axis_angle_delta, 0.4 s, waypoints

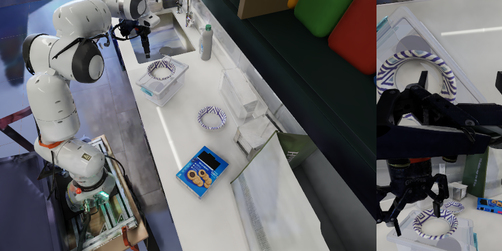R 474 415 223, -4 -6 -100, 28 96 -6, 88. Camera 183 -508 949, 28 48 -83, 86 -50 0

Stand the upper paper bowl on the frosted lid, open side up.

position: 0.0 -0.1 0.1; rotation: -0.91 0.41 -0.03 0.3; gripper: 8.8
